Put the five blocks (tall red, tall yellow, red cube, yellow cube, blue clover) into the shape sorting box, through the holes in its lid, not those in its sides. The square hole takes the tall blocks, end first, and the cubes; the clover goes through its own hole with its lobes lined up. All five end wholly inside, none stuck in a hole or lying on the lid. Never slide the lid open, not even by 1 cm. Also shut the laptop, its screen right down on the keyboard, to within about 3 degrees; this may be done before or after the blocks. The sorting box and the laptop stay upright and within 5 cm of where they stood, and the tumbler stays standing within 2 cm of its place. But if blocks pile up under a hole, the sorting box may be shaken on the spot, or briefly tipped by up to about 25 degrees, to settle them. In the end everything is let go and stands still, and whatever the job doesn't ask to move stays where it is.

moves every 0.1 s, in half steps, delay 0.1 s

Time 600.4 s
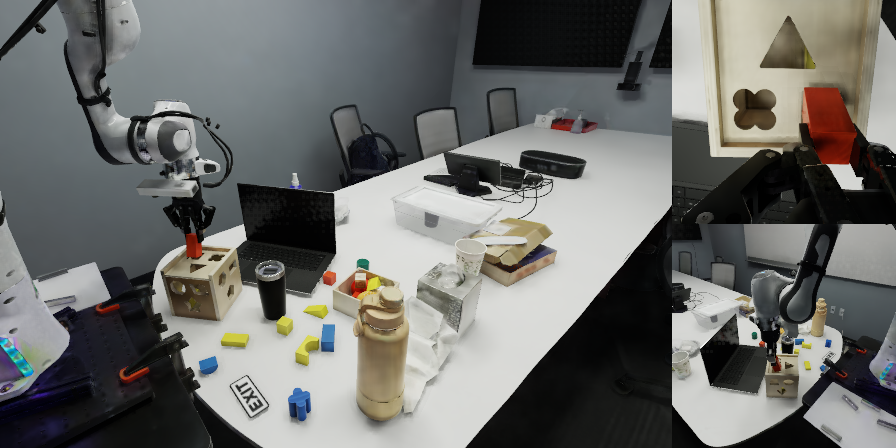C526 R402614463500600493401501516029e391457398

R500520516
R500520516
R500518516
R500516514
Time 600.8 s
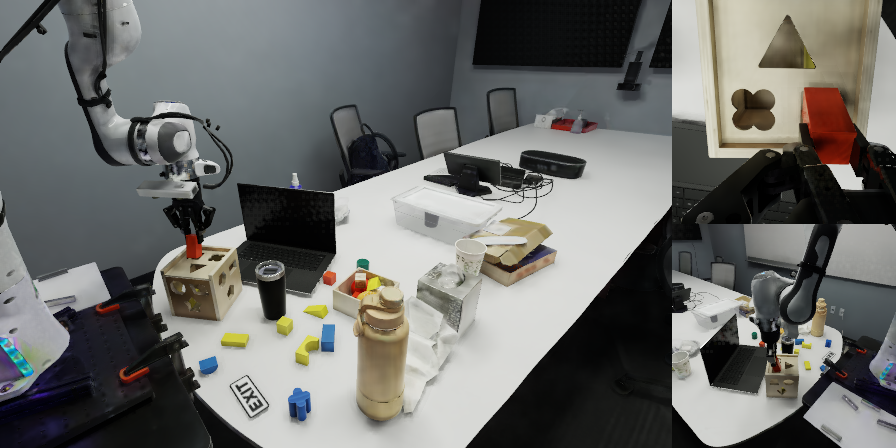C526 R402615464500600494401501517029e392458399

R500512512
R501508510
R501502504
hold
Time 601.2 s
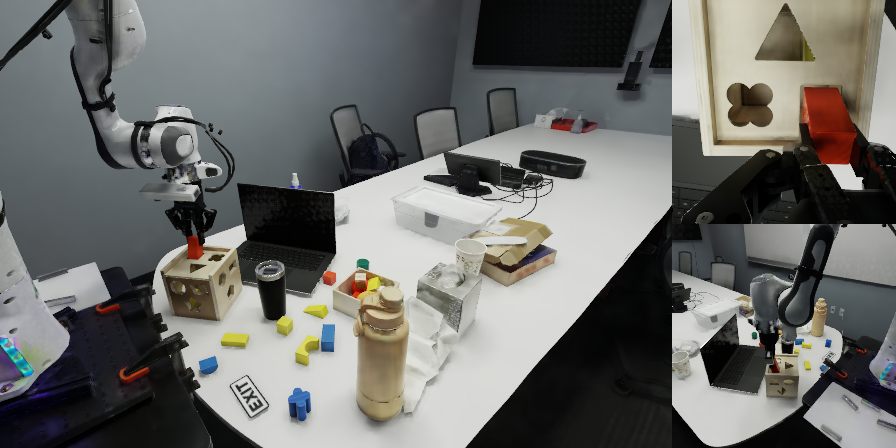C526 R402617465499600494401500517029e392459400

hold
R500496498
R500496498
R500496498
R500496498
R500496498
R500496498
R500496498
R500496498
R500496498
R500496498
R500496498
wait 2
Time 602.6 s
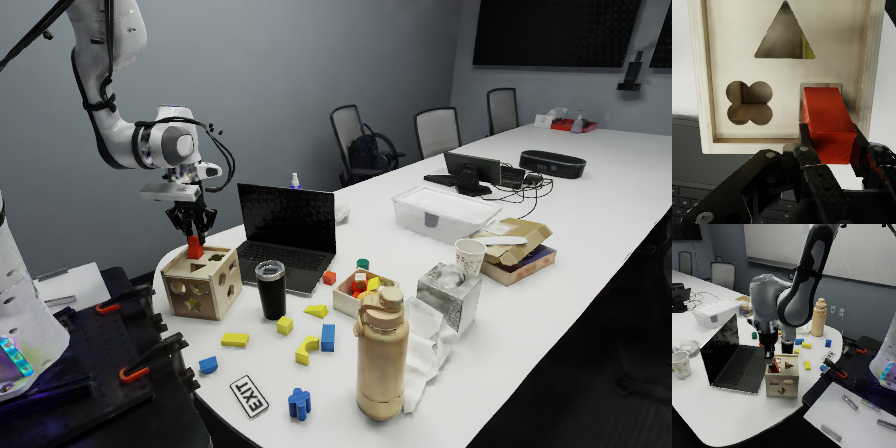C526 R402617466500600494401501517029e392460401

R499500496
R499500496
R499500496500500500514
R499500496500500500511
R499500496500500500511
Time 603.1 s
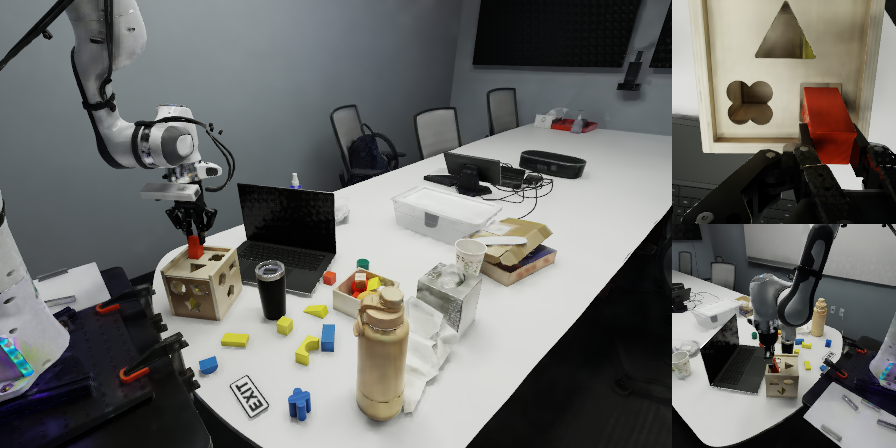C526 R402616466500600494401501517036e392459400

R500500498502500500505
hold
hold
hold
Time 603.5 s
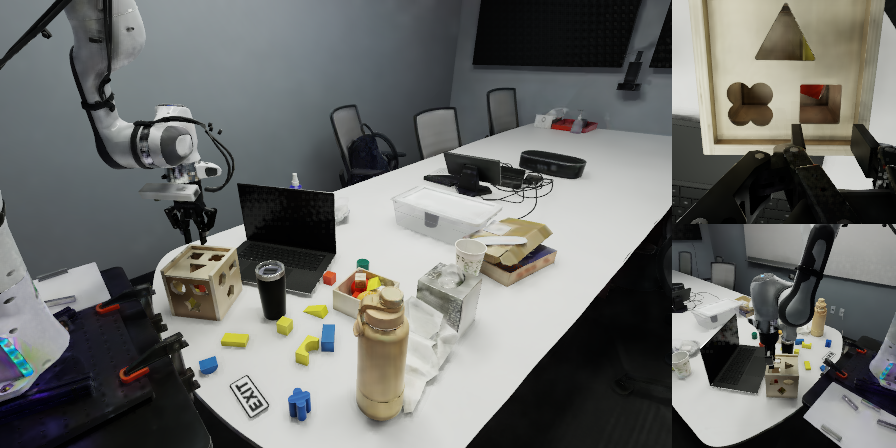C526 R402616465500600495401501517040e392459400

hold
hold
hold
hold
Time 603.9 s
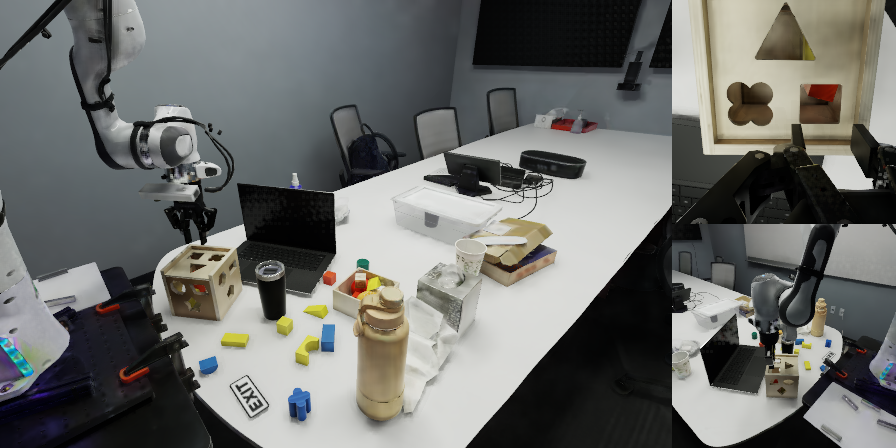C526 R402616465500600495401501517040e392459400

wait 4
R511498505498498500500
R519494507
R547490518500490500500
R573484528500482500500
R566488525498482500500
R574492524496476501500
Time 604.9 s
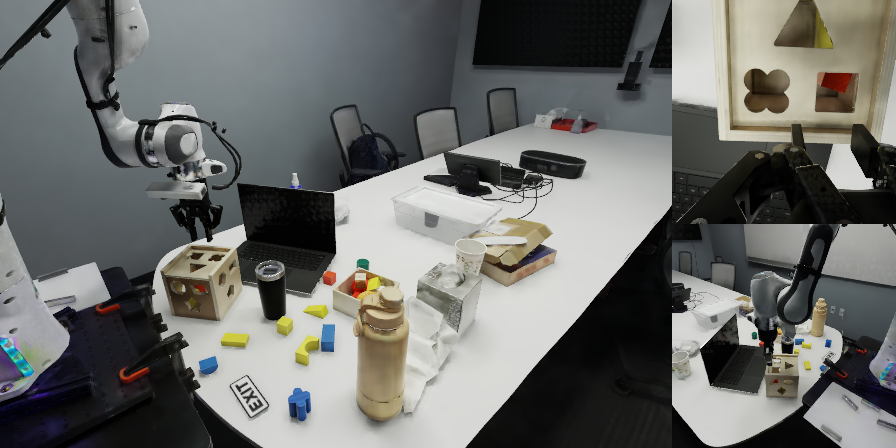C526 R409614468501600497401501512040e394459399

R578498525494470501500
R581504527494468503500
R589512528494464503505
R593520529495462505505
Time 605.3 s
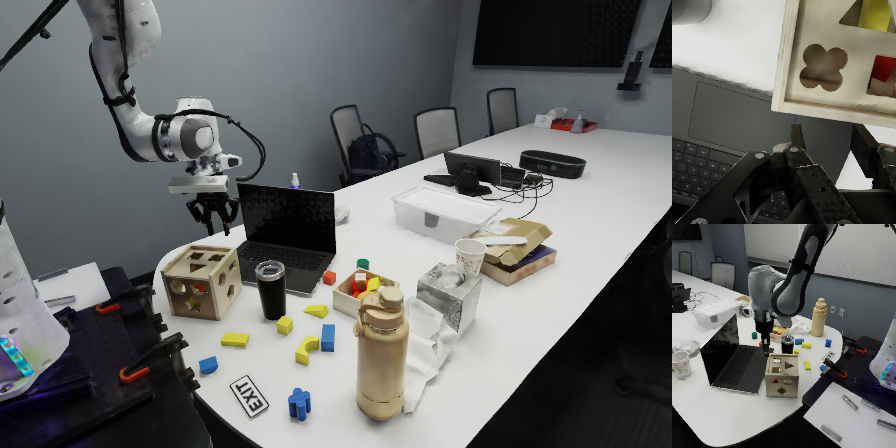C526 R421612470503600498400503499042e398460399

R585524528495462505500
R585528528495462505500
R585530528495460507500
R581530527495462507500
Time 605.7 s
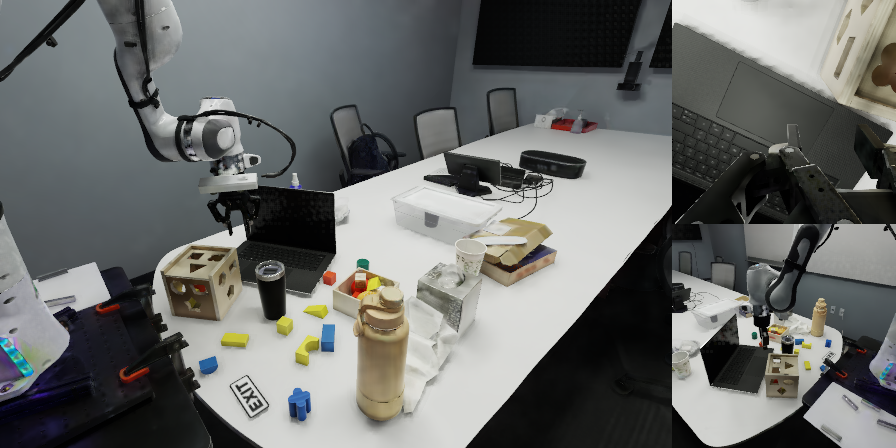C526 R434613473504600498402504481045e404464399

R585532526497460507504
R589534526497458507500
R582534523497462507500
R584538522497462507500
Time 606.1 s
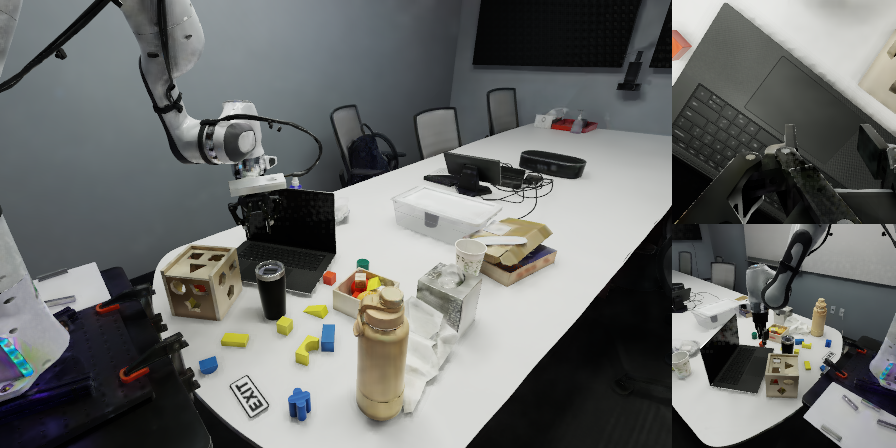C526 R447616474504600499407504463049e411468400

R586542522497460507500
R582542521497462507500
R583546518497460508504
R585548518497460508500
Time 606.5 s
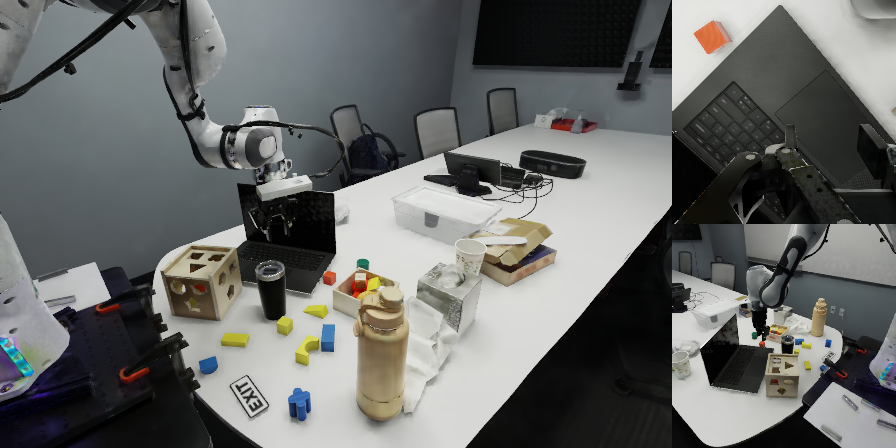C526 R460619475505600500415504447049e418474400

R581548517497462508500
R583552516497462508500
R583558516497460508500
R577556515497462508500
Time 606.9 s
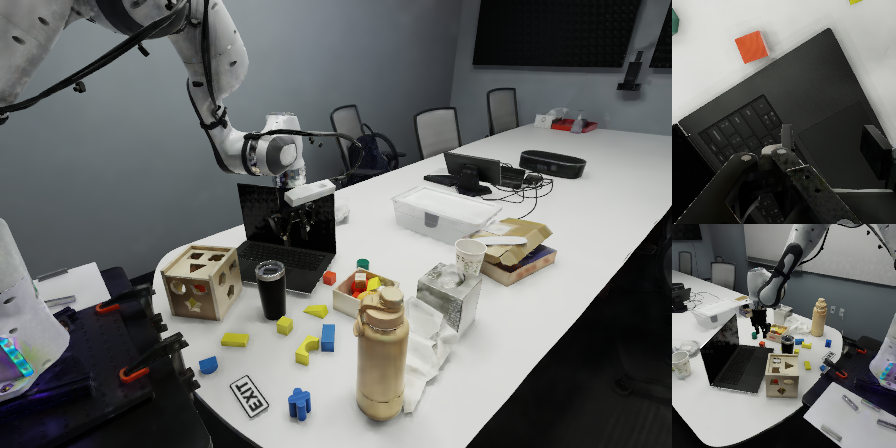C526 R472624475504600500427503432054e425482400

R577564513499464508500
R574570512499464508500
R568570511499468508500
R550558511499476508500
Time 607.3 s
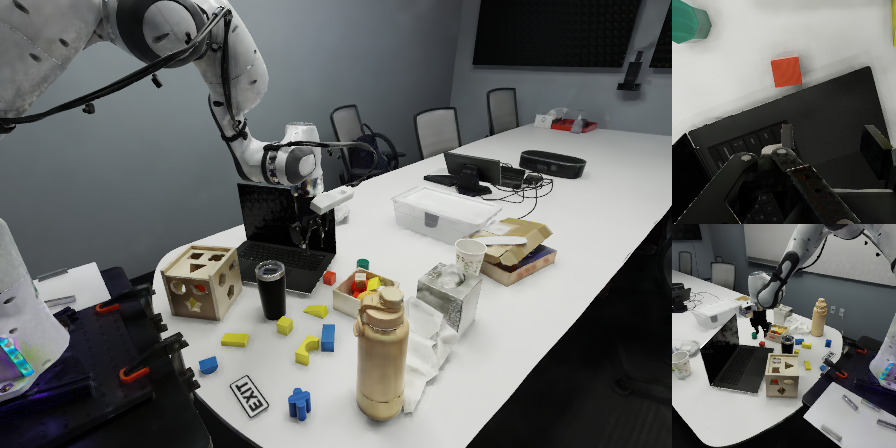C526 R483631475504600500440502420054e431490400

R538554513499482508505
R530550512499484508505
R528546510499486508500
R525544507499488508500
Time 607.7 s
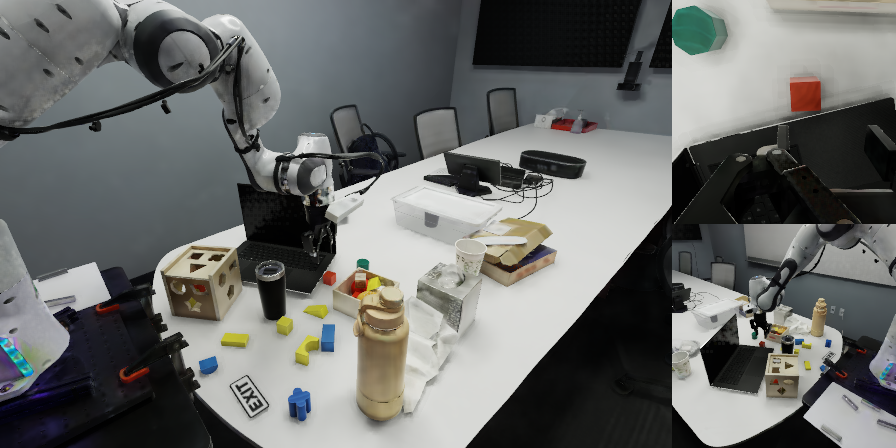C526 R488636476504600500447502416059e434497400

R521540505499490508500
R517536504499492508500
R513534504499494508500
R511532505499494508500
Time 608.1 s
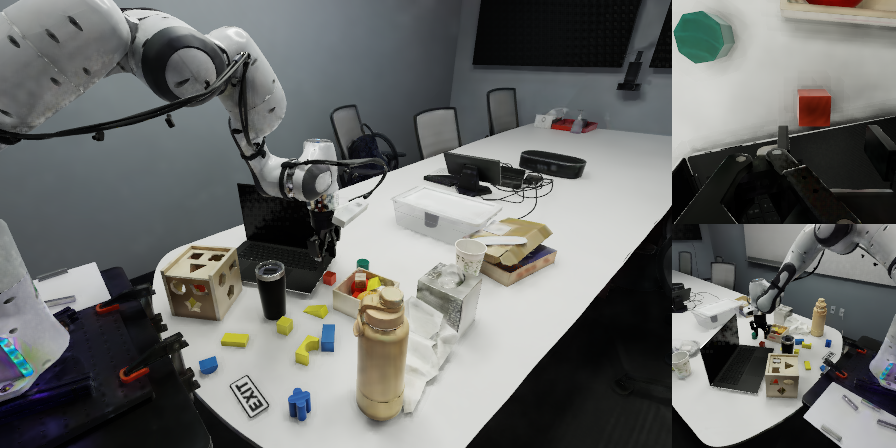C526 R491640476503600500450501414059e436501401

R511534505499496508500
R508532503499496508500
R507528503501496508500
R505524503501498508500
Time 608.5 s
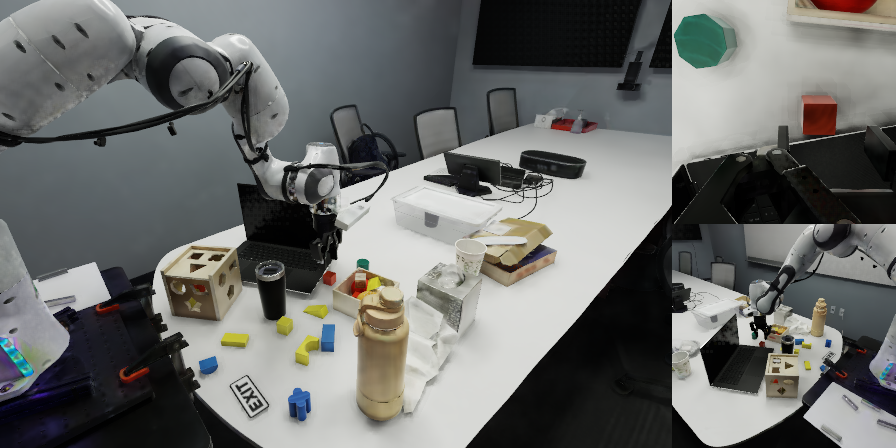C526 R492642476503600500451501413059e436503401

R503520504501498508500
R503516504501498506500
R501516504499498506500
R500516502499498506500
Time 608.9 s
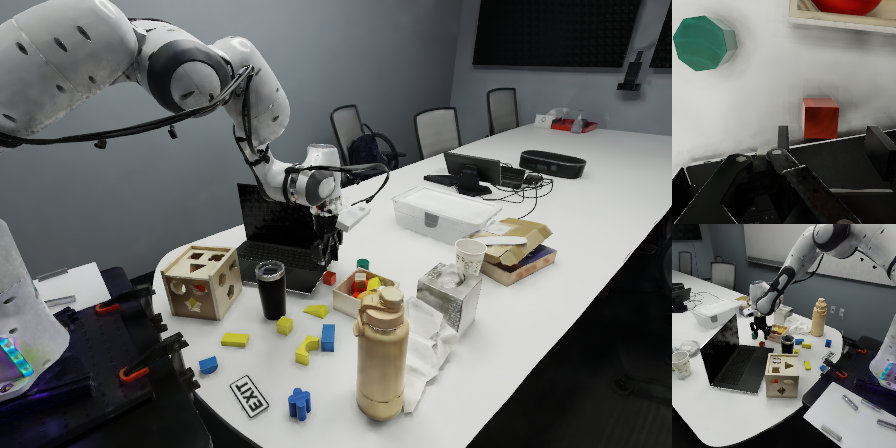C526 R492642476503600500451501413059e437505401

R500514502499498506500
R502512502
R502508502
R500502500
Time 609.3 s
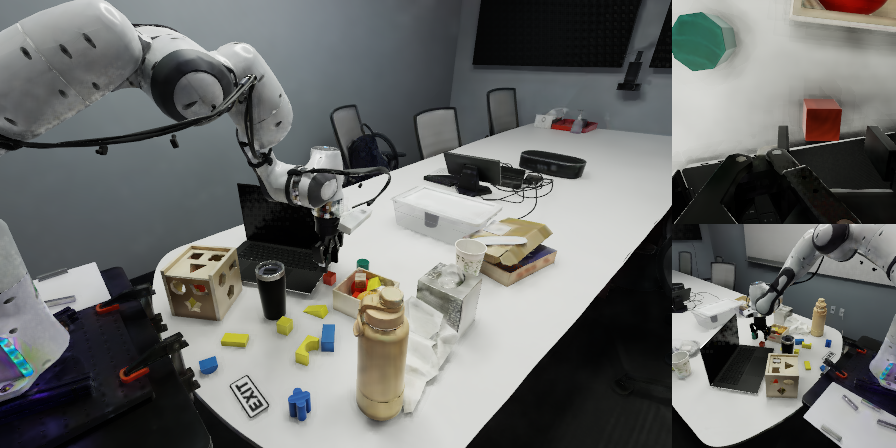C526 R492645476500600500452500413059e438507400

hold
R496496501
R496496501
R498496498
